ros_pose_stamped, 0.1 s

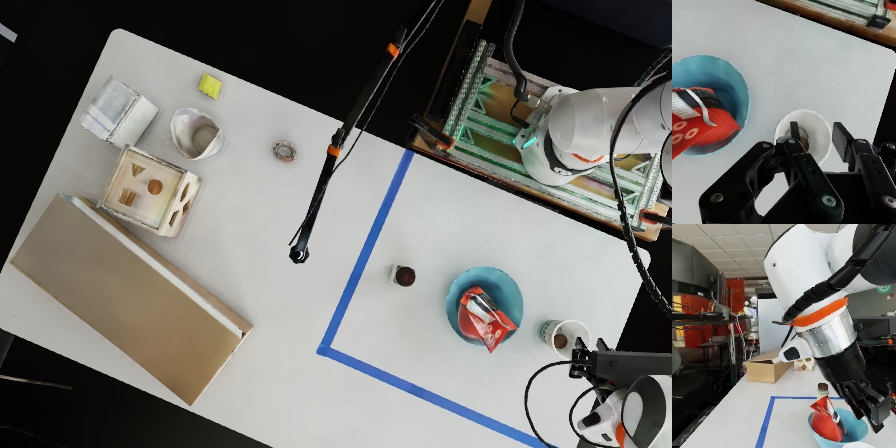R 368 160 198, -45 -15 -88, -33 94 0, 38. Camera 393 -369 1318, -5 -2 -100, -38 93 0
pose: {position: {x: 0.3681, y: 0.1597, z: 0.1984}, orientation: {x: 0.162, y: -0.956, z: 0.039, w: 0.241}}
gripper: {position: 0.0378}

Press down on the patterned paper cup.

finished: true
